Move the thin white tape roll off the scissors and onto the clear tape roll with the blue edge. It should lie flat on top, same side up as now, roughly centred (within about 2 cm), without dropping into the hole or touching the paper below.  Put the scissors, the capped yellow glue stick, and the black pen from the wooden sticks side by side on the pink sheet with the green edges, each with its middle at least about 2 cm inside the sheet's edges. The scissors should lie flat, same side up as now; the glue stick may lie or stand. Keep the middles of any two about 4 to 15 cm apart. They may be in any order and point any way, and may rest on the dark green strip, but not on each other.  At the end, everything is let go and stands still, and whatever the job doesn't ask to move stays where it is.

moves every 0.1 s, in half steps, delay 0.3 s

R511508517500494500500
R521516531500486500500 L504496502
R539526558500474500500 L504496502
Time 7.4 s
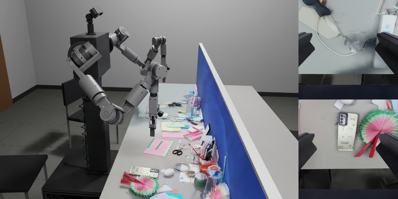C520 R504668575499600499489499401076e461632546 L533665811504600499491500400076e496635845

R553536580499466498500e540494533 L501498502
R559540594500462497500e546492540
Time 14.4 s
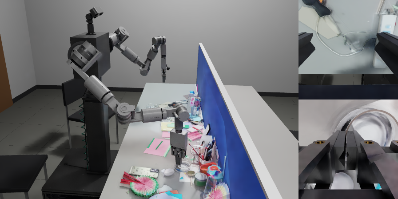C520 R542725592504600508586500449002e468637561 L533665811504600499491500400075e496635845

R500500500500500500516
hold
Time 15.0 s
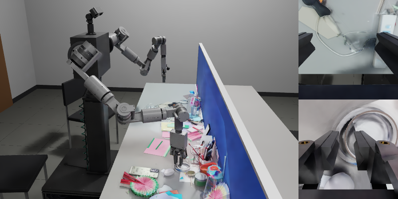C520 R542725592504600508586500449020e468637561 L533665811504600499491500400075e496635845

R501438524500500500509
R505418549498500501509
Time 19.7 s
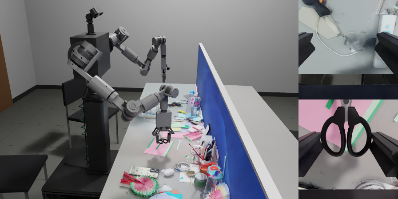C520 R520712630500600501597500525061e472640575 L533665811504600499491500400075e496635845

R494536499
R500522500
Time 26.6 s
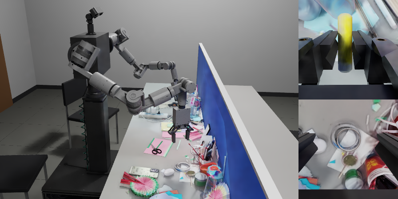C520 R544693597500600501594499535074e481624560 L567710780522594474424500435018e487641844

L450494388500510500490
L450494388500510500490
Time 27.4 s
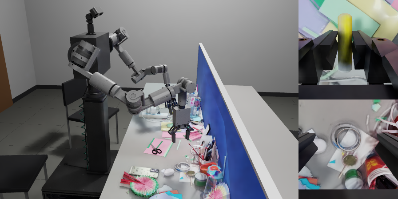C520 R544693597500600501594499535074e481624560 L545706731518594471415500447018e488647816

L448492386500508500490
L448492386500508500490
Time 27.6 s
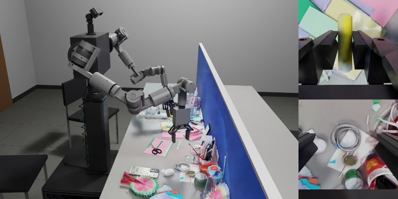C520 R544693597500600501594499535074e481624560 L539706719517594470414500450018e487647807

L448494386500510500490e509470423
L448494386498510501490e514462426
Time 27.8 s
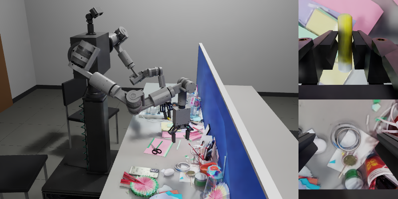C520 R544693597500600501594499535074e481624560 L533706707516594470412500453018e487646798

L450492388499510498490
L451498389499510498490
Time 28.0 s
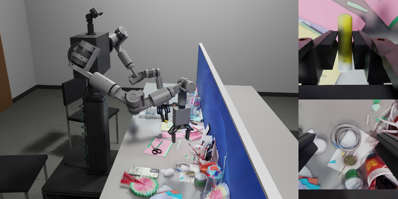C520 R544693597500600501594499535074e481624560 L527705695515594470411500455018e487643788

L450502388500512500490e500446414
L463516418500508500490e506452438
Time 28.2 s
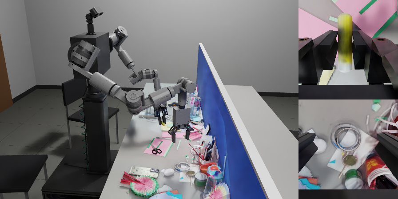C520 R544693597500600501594499535074e481624560 L522705683513594469409499458018e487639780

L480528447
L489536476
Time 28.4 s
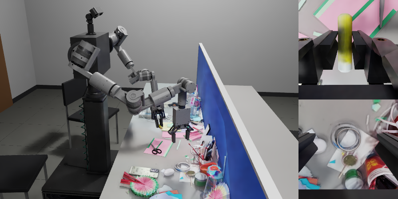C520 R544693597500600501594499535074e481624560 L516705671512594469408500462018e486635771

L495536494
L502518499e515490503
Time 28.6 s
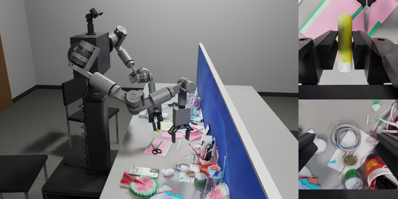C520 R544693597500600501594499535074e481624560 L513707663512594468407500464018e486631765

Le519488505
hold
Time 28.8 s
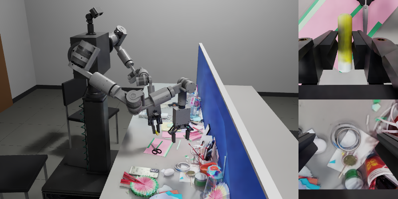C520 R544693597500600501594499535074e481624560 L512711661512594468407500464018e485630763

hold
hold
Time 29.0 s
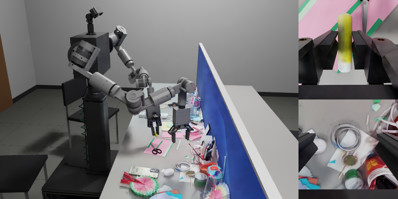C520 R544693597500600501594499535074e481624560 L511713661511594469406499465018e486630763

hold
hold
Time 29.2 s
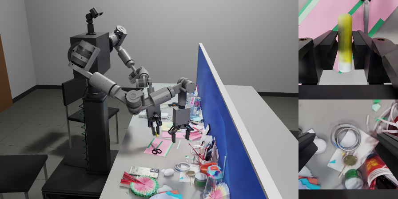C520 R544693597500600501594499535074e481624560 L512713661512594468407500465018e486629763

L504520502
L507542502
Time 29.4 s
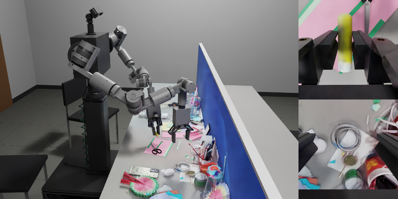C520 R544693597500600501594499535074e481624560 L512713661512594468407500464018e486629763

L506550501
L503550500e502492493
L500538500e509488496
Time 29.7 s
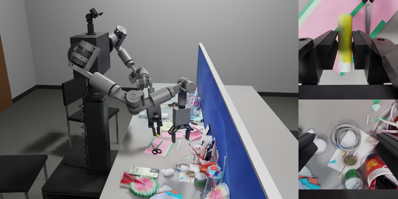C520 R544693597500600501594499535074e481624560 L513716661512594468407500464018e486630763

L500524500
L500510500500500500517
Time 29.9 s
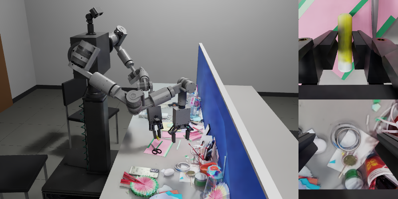C520 R544693597500600501594499535074e481624560 L513721661512594468406499465018e485630762

L500502500500500500517
L500500500500500500515
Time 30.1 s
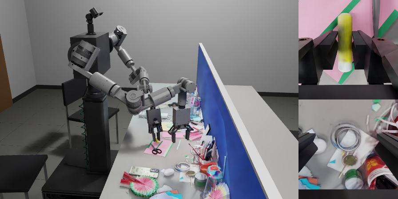C520 R544693597500600501594499535074e481624560 L513725661512594468406500465018e485629762

hold
hold
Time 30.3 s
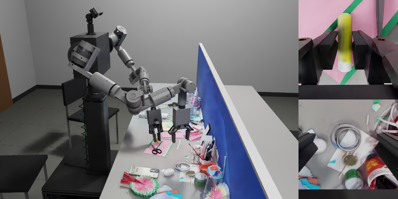C520 R544693597500600501594499535074e481624560 L514726661512594468407500464024e485629762

hold
hold
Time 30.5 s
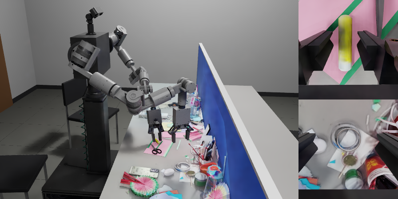C520 R544693597500600501594499535074e481624560 L513726661512594468407500464033e485629762

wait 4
L500480500
L500460500
L517434519499498498500
L535416539e570478555
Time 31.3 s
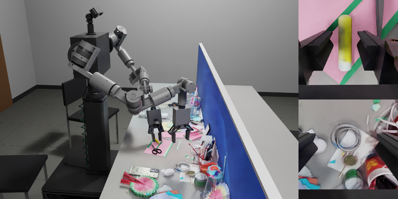C520 R544693597500600501594499535074e481624560 L513725661512594468406500465033e486629762

L564442567496492498500e572484578
L584470587495488496500
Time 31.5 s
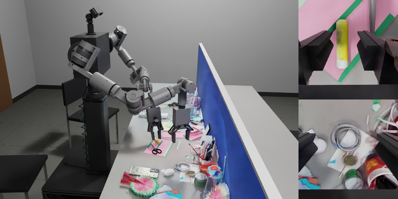C520 R544693597500600501594499535074e481624560 L513720661512594468406499465033e488628764

L587486597498488497505
L584488594495490496505
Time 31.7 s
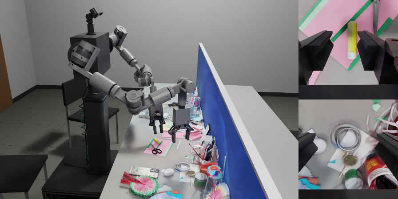C520 R544693597500600501594499535074e481624560 L518711666513593466407499463033e495627771

L584488594495490496505
L584490597496488498500
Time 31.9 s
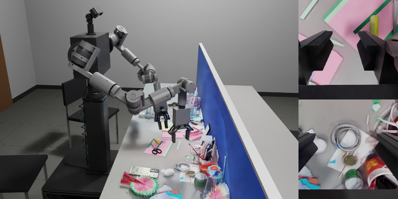C520 R544693597500600501594499535074e481624560 L527708676515593466409500459033e501627781

L584488594496488498500
L584488594495490496500
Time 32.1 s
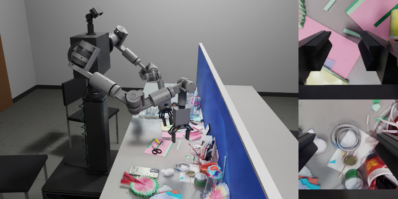C520 R544693597500600501594499535074e481624560 L536707686518592465411500455036e505628791

L583488595495488496505
L583488595496488498505
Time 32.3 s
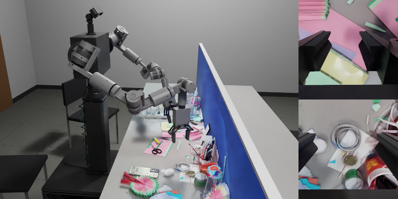C520 R544693597500600501594499535074e481624560 L545706697520591464413501452037e507627801

L581488594495490496506
L584488594495488496500
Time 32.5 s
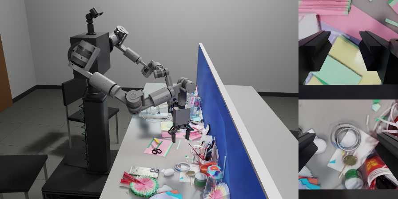C520 R544693597500600501594499535074e481624560 L554704707523590463415501448038e509627810

L583496595493486498505
L582498591493486498500e488500554
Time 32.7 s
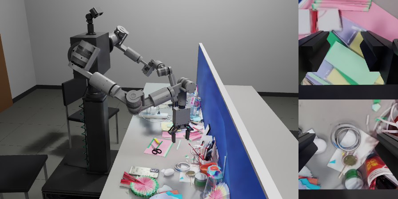C520 R544693597500600501594499535074e481624560 L563703717525589463417501445041e509626818

L558518569497492500500e489506528
L536534543
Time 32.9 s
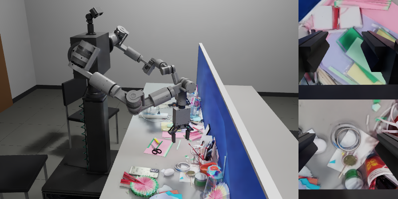C520 R544693597500600501594499535074e481624560 L572702726528588462419500441043e509625826

L516538521
L504534505
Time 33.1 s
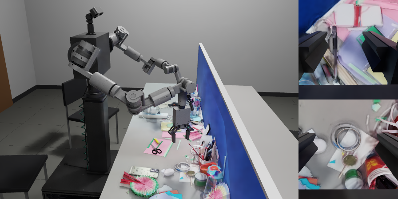C520 R544693597500600501594499535074e481624560 L581702736531587461422500438045e509625831

L500520500
L499506498
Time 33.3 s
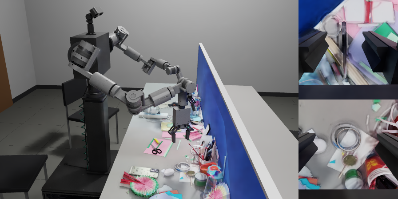C520 R544693597500600501594499535074e481624560 L584706740531587461422499437045e508625831

hold
hold
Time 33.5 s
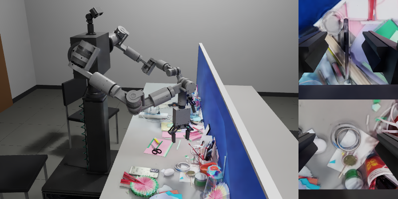C520 R544693597500600501594499535074e481624560 L584709740531587461422499437045e507626831

hold
L505514494499500498476
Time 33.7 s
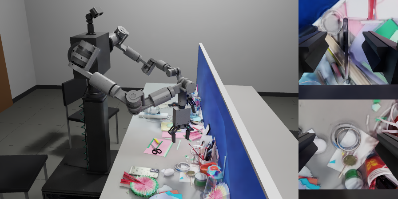C520 R544693597500600501594499535074e481624560 L584709740531587461422499437045e507626831

L512530486500500500476
L511546484500500500485
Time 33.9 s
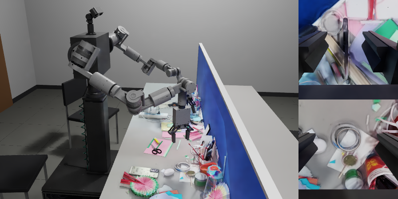C520 R544693597500600501594499535074e481624560 L584709740531587461422499437045e507626831

L512556483
L506552491
